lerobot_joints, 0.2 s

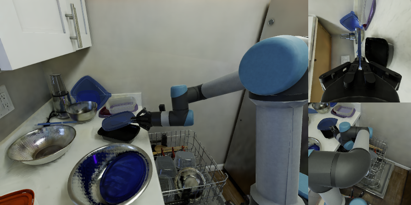R joints -166 -74 106 -16 46 259, 501 442 127, 50 84 -20, -10 -17 -98, 5. Camera -174 526 534, 88 -25 -41, -27 -96 1
{"j1.pos": -165.8, "j2.pos": -74.1, "j3.pos": 105.6, "j4.pos": -15.7, "j5.pos": 46.1, "j6.pos": 258.7, "grip.pos": 6}

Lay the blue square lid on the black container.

{"j1.pos": -165.8, "j2.pos": -71.7, "j3.pos": 107.7, "j4.pos": -20.3, "j5.pos": 45.5, "j6.pos": 259.0, "grip.pos": 0}
